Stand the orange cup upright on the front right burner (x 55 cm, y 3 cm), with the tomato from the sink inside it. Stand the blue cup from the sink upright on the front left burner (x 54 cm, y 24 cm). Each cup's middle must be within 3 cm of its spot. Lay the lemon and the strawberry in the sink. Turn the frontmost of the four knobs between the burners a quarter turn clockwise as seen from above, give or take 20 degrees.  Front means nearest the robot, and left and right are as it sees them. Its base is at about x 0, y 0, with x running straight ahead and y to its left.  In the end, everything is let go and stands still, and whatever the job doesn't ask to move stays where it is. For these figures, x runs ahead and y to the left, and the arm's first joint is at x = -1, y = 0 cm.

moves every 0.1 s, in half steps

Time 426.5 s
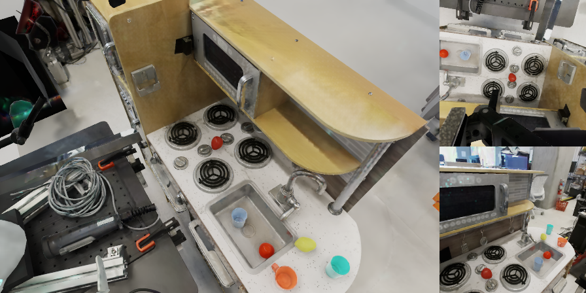C555 R454563361497600506431494573088e365499279

R523526504500504500484
R547552507502508498484
R568594497502514496487
R581628484502518496500
R581648469501522494500
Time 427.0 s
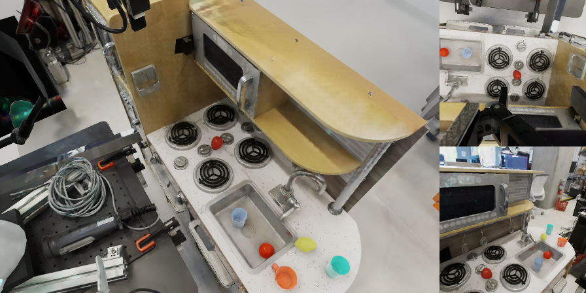C555 R463575361499600507435494576072e369498282

R580656461501522492500
R576654460501524492500
R572652460501524492500
R572650462501524492500
R572650462499524490500
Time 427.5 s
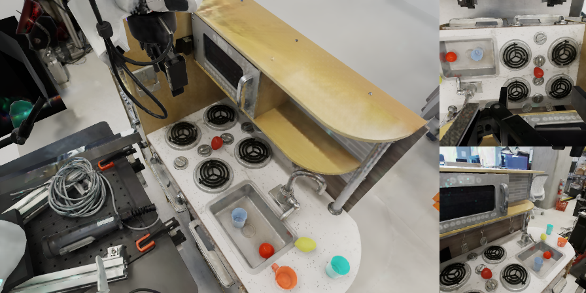C555 R477604355503600509446494584072e379498288

R573652464499524490500
R573654464499522492500
R573654466499522492500
R573656466499522492500
R573656466499524492500
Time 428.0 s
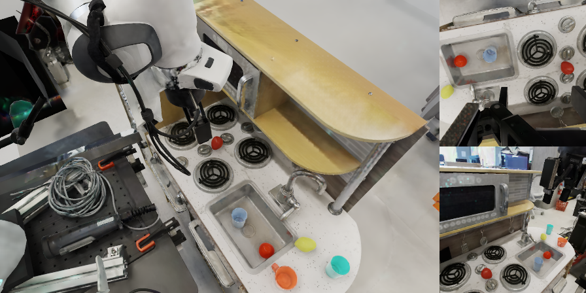C555 R489632348508599508458496591072e398500298

R573658468499524492500
R573658470499524492500
R577658472499522492500
R580660474499522492500
R582662475499522492500
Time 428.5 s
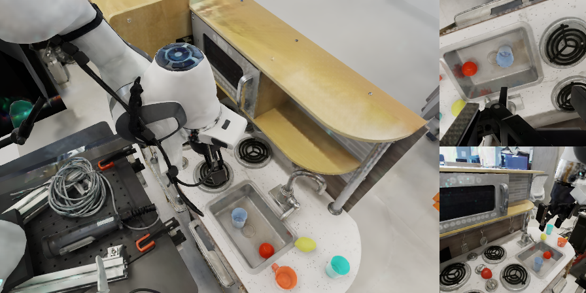C555 R499660342513599506470498596072e421512309

R580664476499524492500
R580666478499524492500
R577664482499524492500
R573660486501524492500
R565644491501522492500
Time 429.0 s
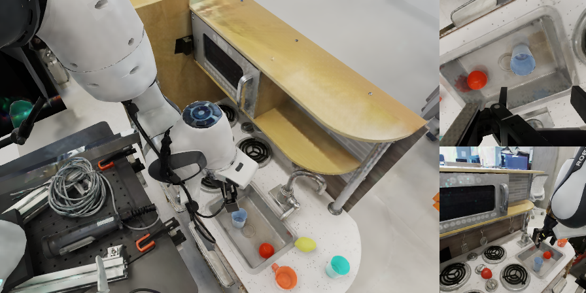C555 R510689338517598503483500599072e440532318

R558628494501520494500
R546600497501516494500
R536574500501514494500
R518542496501510494500
R499520492502508496500
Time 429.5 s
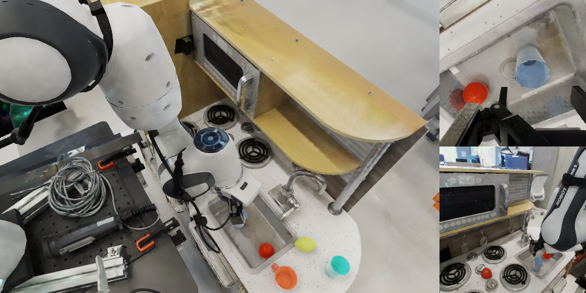C555 R515705337520598502490500599072e448548322

R495506492500506496500
R495498494
R495496494
R495496494
R495496494
R495496494
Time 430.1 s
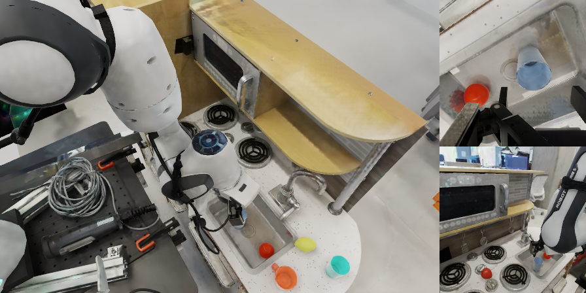C555 R515706336520598502491500600072e448549322

R496496496
R496496496
R496496498
R498496498
hold
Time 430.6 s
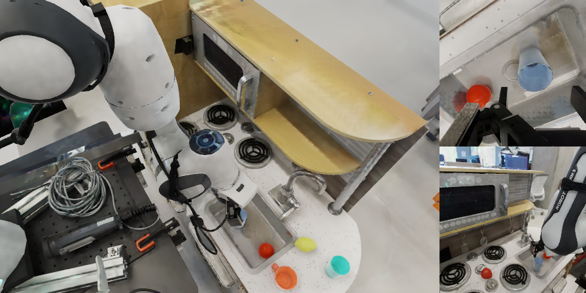C555 R514705336521598501492500600072e448549323

hold
hold
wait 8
R515520505
R529540509
R533556511
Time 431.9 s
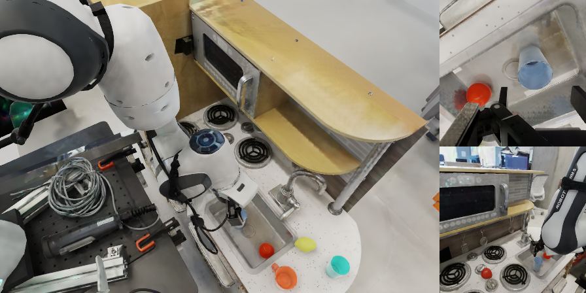C555 R515706337522598501492500600072e448550323

R535574510
R531578507
R526574503
R523564504
R519556504
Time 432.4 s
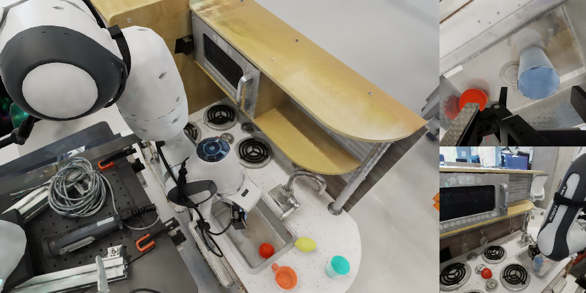C555 R517714337522598501492501600072e450557324

R515546505
R510540503
R504532502
R498526500
R500522502
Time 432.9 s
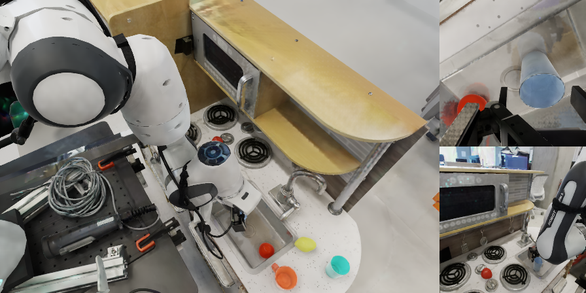C555 R517717336521598500492501600072e451560325

R502520502
R502518504
R502518504
R502518504504500502460
R502518504504500502460
R504516502504500500460
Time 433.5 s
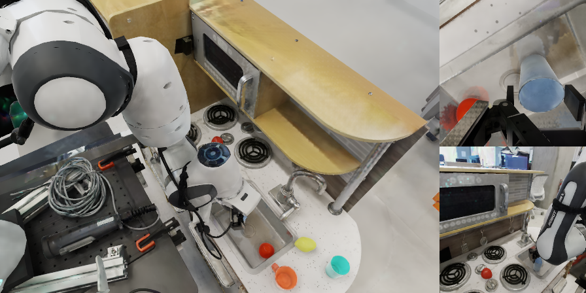C555 R516718336520598501493500600049e452561324

R508514501502498500460
R508508501500498498460
R504508502500496500460
R502508502500496500460
R500508500
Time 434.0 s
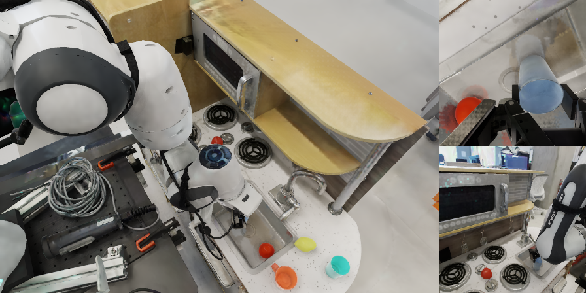C555 R518718337521598502493499600049e452561323

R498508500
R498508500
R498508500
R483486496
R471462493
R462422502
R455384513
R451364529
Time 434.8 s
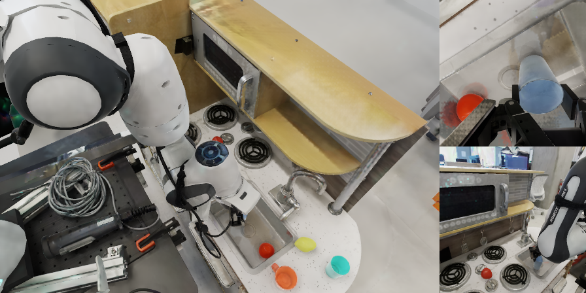C555 R516713338522598503492498600049e451557323

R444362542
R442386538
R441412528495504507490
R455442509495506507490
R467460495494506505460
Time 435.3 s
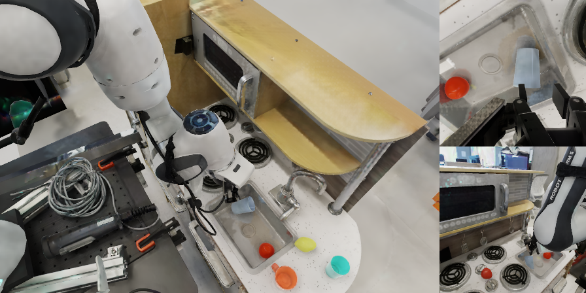C555 R512699347523597505489498599031e444544326

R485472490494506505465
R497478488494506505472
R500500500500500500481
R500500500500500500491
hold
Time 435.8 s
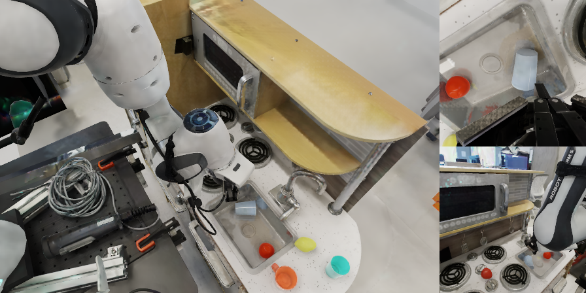C555 R512699347523597504489498599000e443543327

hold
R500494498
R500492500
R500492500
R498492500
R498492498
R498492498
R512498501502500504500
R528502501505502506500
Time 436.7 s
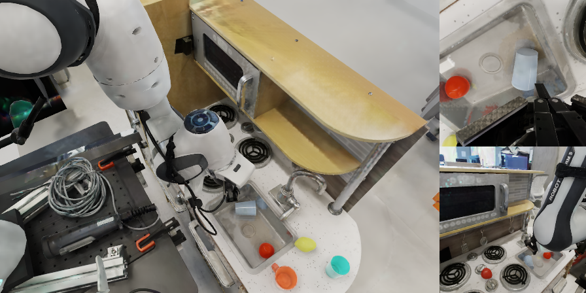C555 R513699347523597505490498599000e444545326

R548530499511504513500
R564558495516506520500
R565578491518506522540
R565588489518504520540
R550582493514504517540
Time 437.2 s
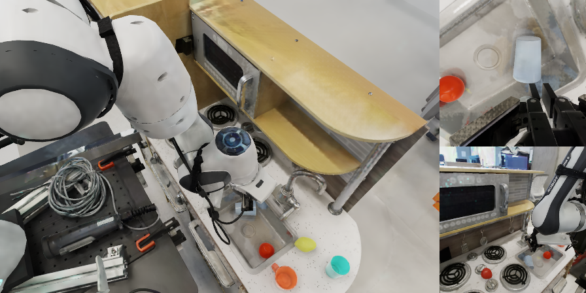C555 R523705345515598514495487599017e453551313

R532572501512502515540
R507550505507500511539
R487532507503498508530
R483520506501498506521
R485514506499496506512
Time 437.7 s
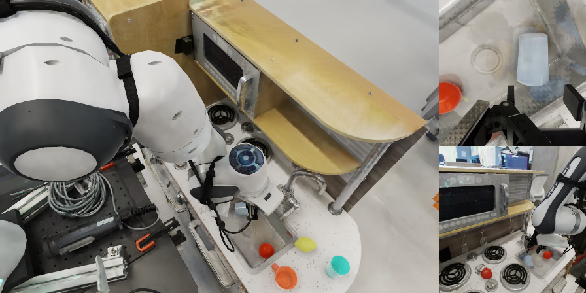C555 R526711344512598518497482598059e457558308

R486512503498498504500
R488512499
R488514497
R488514497
R488512497
R490510497
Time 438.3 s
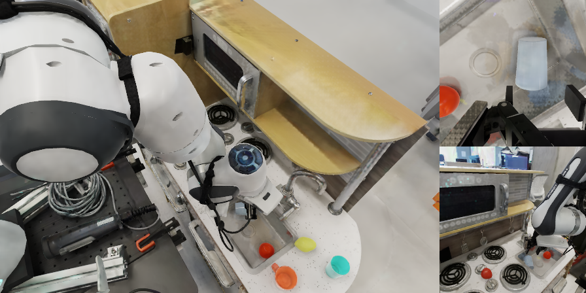C555 R524712345511598518496482598061e457558308

R496506498
hold
hold
hold
R504498498
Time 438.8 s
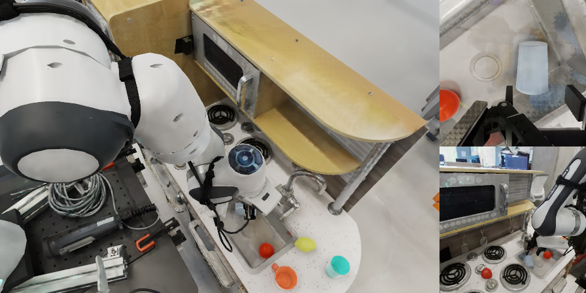C555 R523712345510598518496482598061e457559308

R504498498
hold
hold
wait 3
R509516507
R520534514500500496500
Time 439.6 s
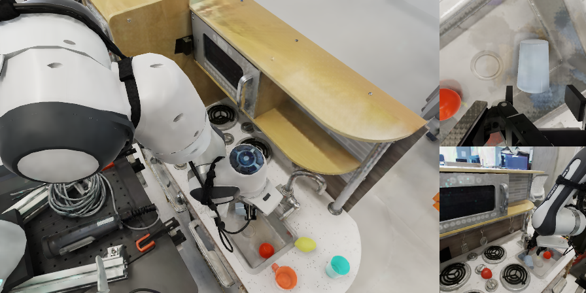C555 R524713345510598518496483598061e457560308

R522550516
R520564518
R516568516
R516566514
R515556510
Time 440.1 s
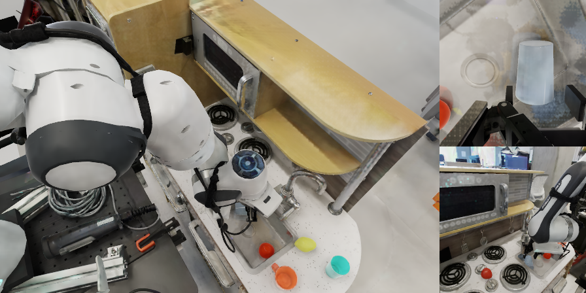C555 R526722347510598518496483598061e458568310

R515548508
R511536507
R509530505
R500520502
R494512499
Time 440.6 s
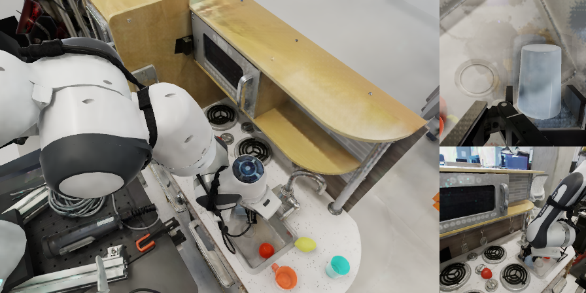C555 R526727347510598518496483598061e459573311

R494508499
R496504498
R498504498
hold
R498504498499500494460
R498504498499500494460
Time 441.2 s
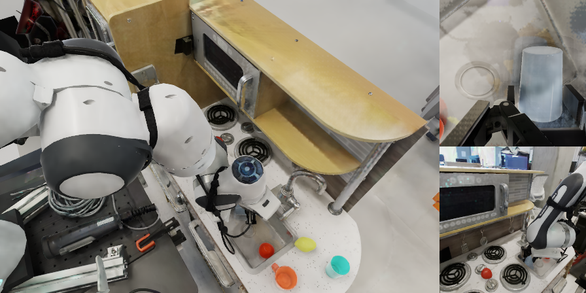C555 R526727347510598517496483598053e459574311

R498502498500500496460
R496502500500500496460
R496502500500500498460
R496502498500500500460
R496502498500500500460
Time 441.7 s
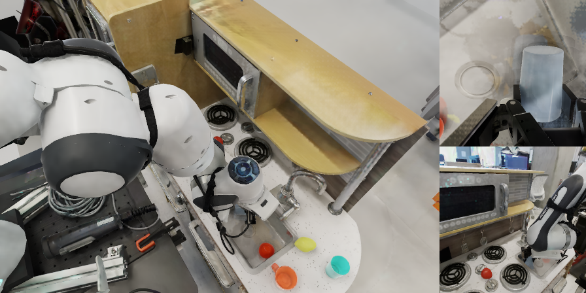C555 R526727347512598517496483598046e458574311

R496502498
R496502498
R496502498
R496502498
R483478492
R468454485
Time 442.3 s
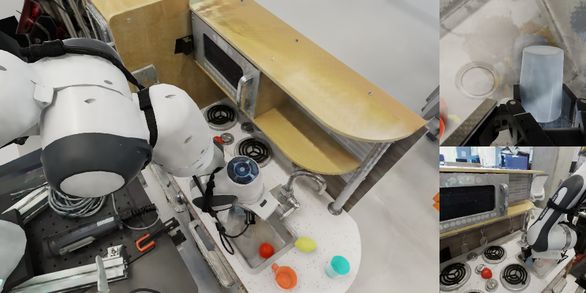C555 R525727347512598517496483598046e458573311

R469424475
R479394470
R505390471
R523398473
R518426482
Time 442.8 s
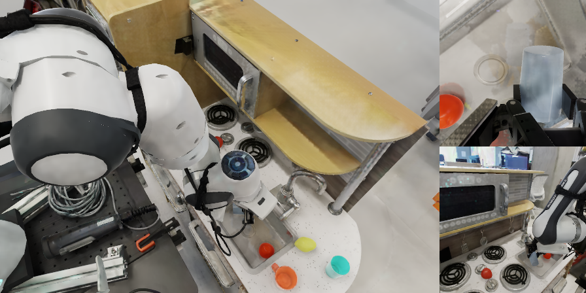C555 R524716343514598517497484599046e457562309

R507454491
R500472498503498506490
R498480502503496506490
R500482502503496506490
R502480504
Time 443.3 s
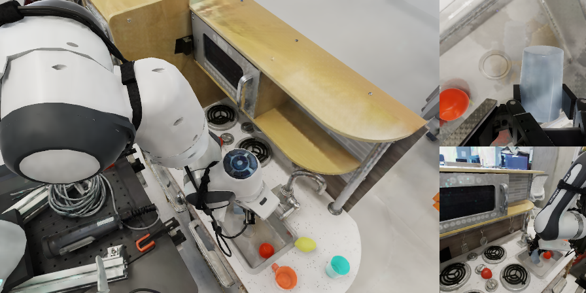C555 R524713342513598517497484599046e457559307

R504480504
R504484504
R502490502
hold
R496502500
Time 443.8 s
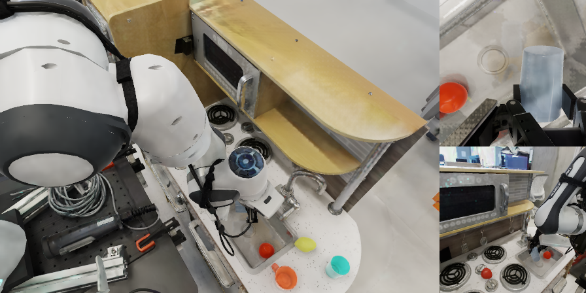C555 R525711342511598518496482598046e457557306

R496504500
R498504500
hold
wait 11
R504502500498486498490
R506504497496468498490
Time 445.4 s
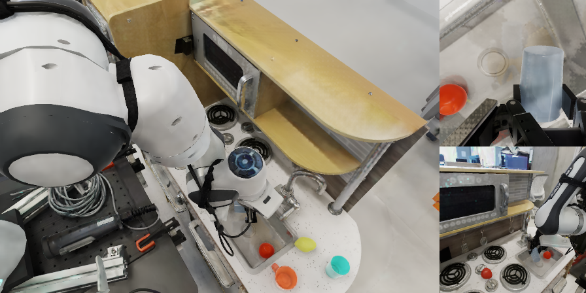C555 R524711342511598518492483598046e457557306

R506504495496454498490
R505506491496448500490
R503508492496446502490
R503510492496446502490
R503512494496444502490
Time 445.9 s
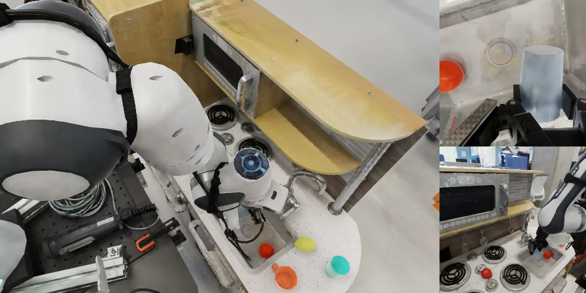C555 R525711340507598517462487591046e458558302

R502512496496444502490
R502512498496444502490
R504512498496444502490
R504512496496444502490
R504512496496444502490
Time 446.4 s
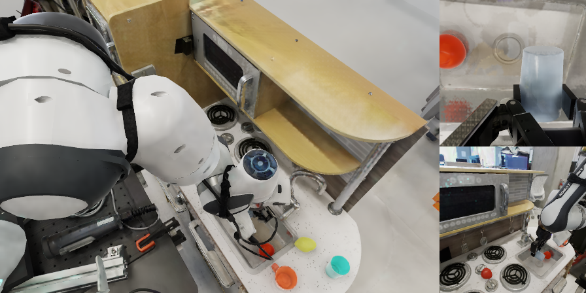C555 R524712340502599515432490573046e459559298

R503512494496444500490
R505512493496444500490
R503512494496444500490
R505512493498444500490
R505512493498444500490
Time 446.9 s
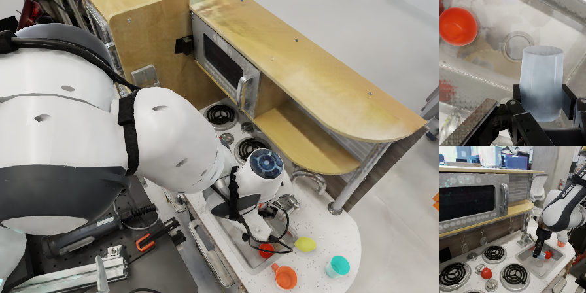C555 R524713339498599513411493545046e459561295

R505512491498444498490
R505512491498444498490
R505512491498444498490
R505512493498444498490
R505512493498444498490
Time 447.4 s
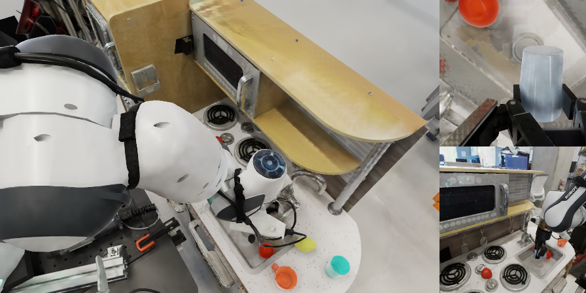C555 R524714338497599510401496512046e460563293

R505512493498444498490
R505512491498444498490
R505512491498446498490
R505512491500446498490
R507512491500444498490
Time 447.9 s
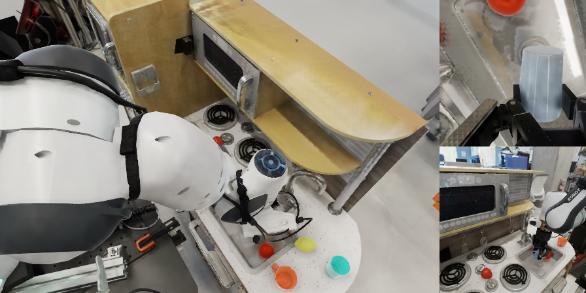C555 R524715337496600508403498477046e460565290

R507512491500444498490
R511512493500444498490
R515512494500446498490
R517524490500460498490
R518538484500474500490
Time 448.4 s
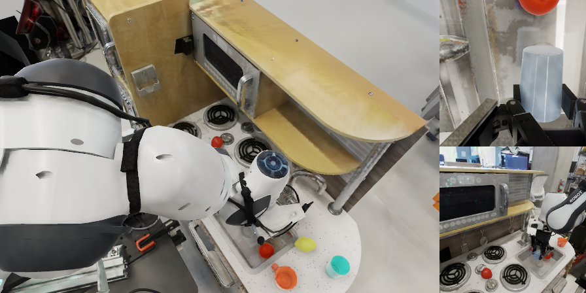C555 R525717336496600507415500448046e461568288

R514550482500486500490
R512558485500492502490
R509554489
R509550491
R507540491
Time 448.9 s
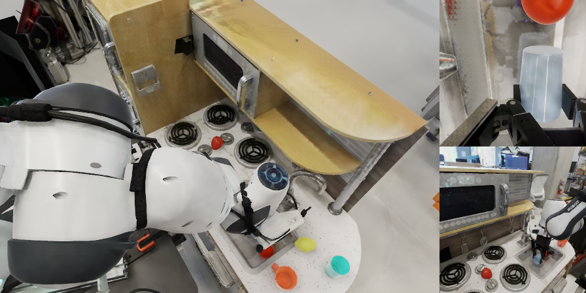C555 R525725334495600508417500444046e461575287

R505532491
R499522490
R495514488
R497508488
R497508488
R497508488
R497508488
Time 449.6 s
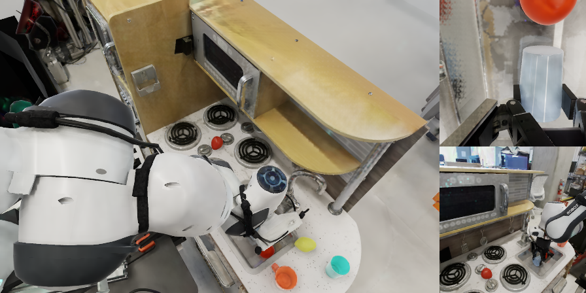C555 R524727334494600508417500444046e461577287

R497508488498500498518
R497508488498500498518
R497508488498500498518
R497508488498500498517
R499506494500502498509
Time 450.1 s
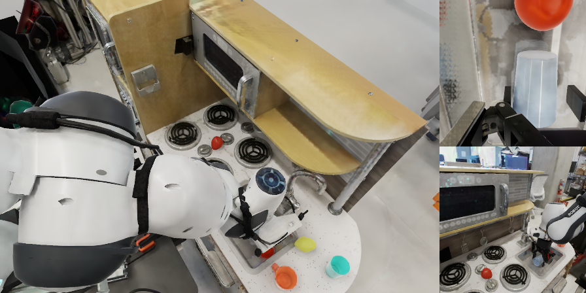C555 R524729332495600507418499443064e461578287

hold
R503498506
R502496504
R500496504
R500496502
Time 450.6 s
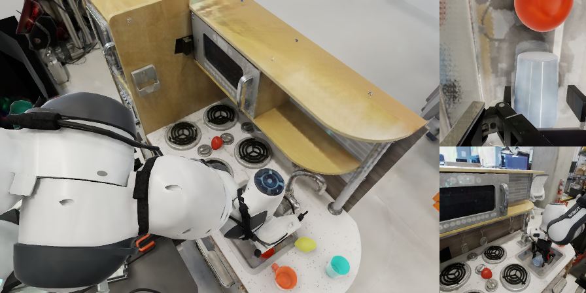C555 R524729333496600507417500444064e461578287

R500496502
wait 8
R500498498491502491500
R500498496482504482500
R500498496473504475500
R500496498467504471500
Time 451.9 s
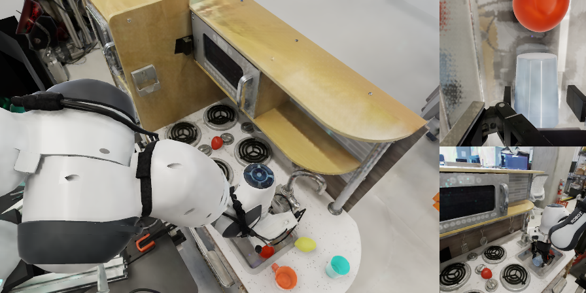C555 R524730332505600499416504446064e460575296

R504490500464504468500
R508486499464504468500
R512484499464504468500
R514486497464504468500
R514488499466504467500
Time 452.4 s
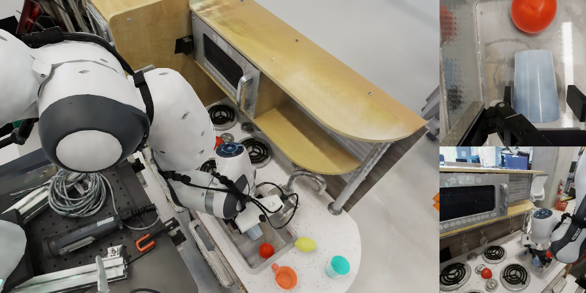C555 R524728332522595478415507448064e455573320

R514490499466502467500
R514498503466500467500
R514504503464498468500
R512508501473498477500
R514508503482498486500
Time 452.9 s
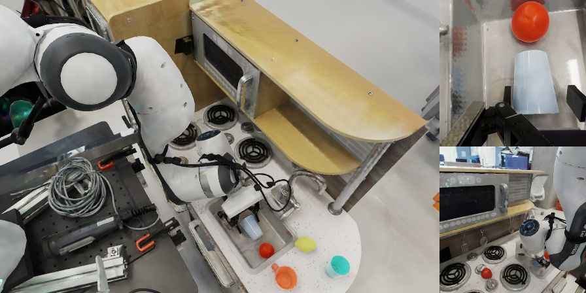C555 R524727332536585461416512448064e445575339

R518508502489496491500
R522506500493496495500
R522506500493496495500
R519508504496496496500
R515508508496498496460
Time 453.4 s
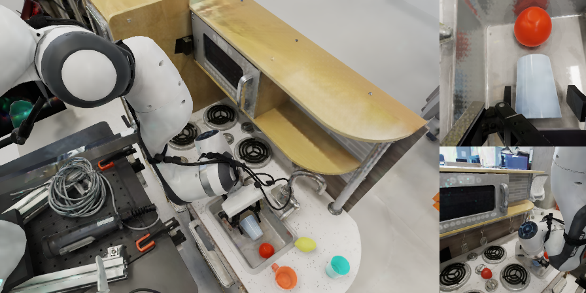C555 R526727331538583459416513447063e443577341

R509508507496498498460
R505506506498498498460
R498502504498500500460
R494496503500500500460
R494496501500500500460
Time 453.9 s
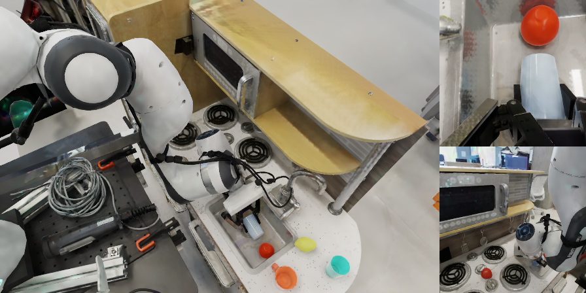C555 R527727332540582459417513446045e443578341

R494496499500500500460
R494496499
R494496499
R494496499
R494496497
R479474496
R463450496
R452426501511502509490
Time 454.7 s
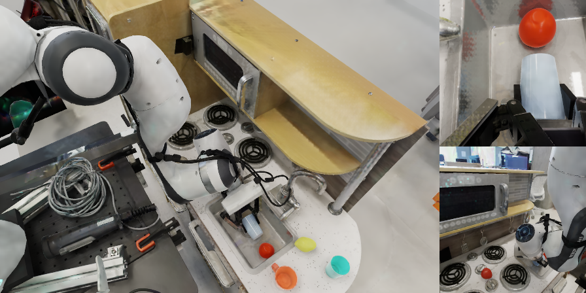C555 R526725332541581458417513446045e442576342

R443404508524504516490
R439392508539506522490
R434390507547508529490
R428392505552506533490
R429394509554506533490
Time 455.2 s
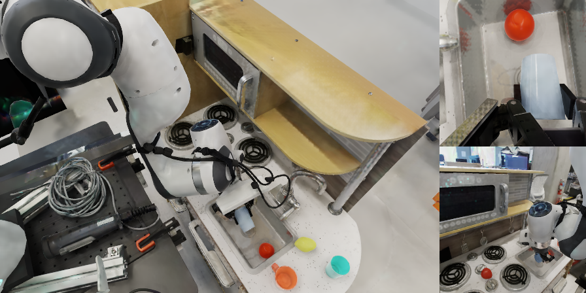C555 R517711333528593475412514454045e446557331

R449404513549502527490
R468416519542500522490
R480438520530498515490
R486458520519498510490
R486474516511498505490
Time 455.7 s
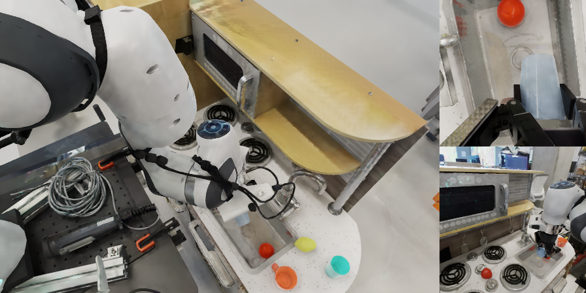C555 R515702334520598490411514457045e451545313

R485480514506498503490
R489482511504498504490
R493480509
R496480504
R498484498
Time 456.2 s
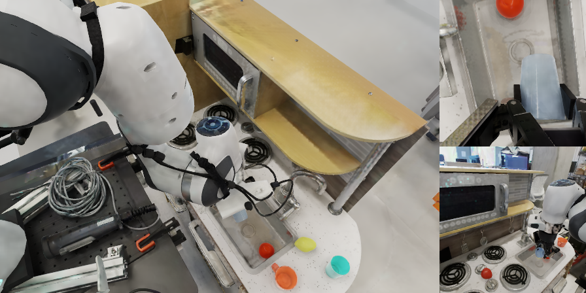C555 R514701336518598492411513457045e450544312

R499490494
R499496494
hold
hold
R500504504
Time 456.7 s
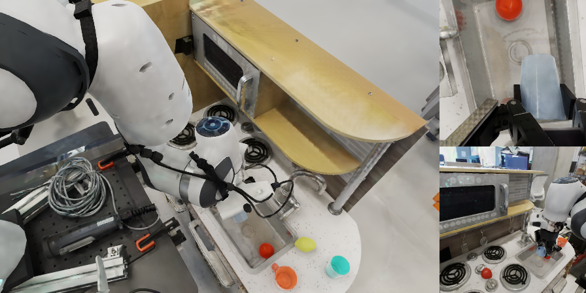C555 R513700335518598493411513457045e450543311

R502504504
R502504502
R502504500
R502504500
R502504500
R502504500
R502504500
R502504500
R502504500
R502504500
R504504500
R504502500
R504502502
R504500502
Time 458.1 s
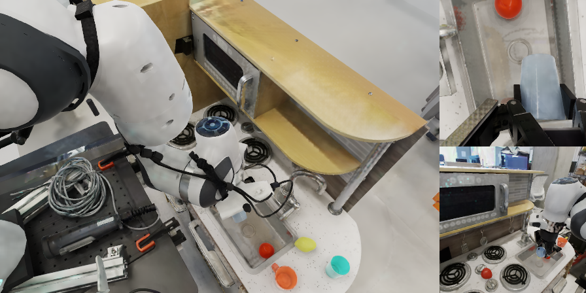C555 R513700335518598493411513457045e450543311

R504500502
hold
hold
hold
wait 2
R484496520506502503490
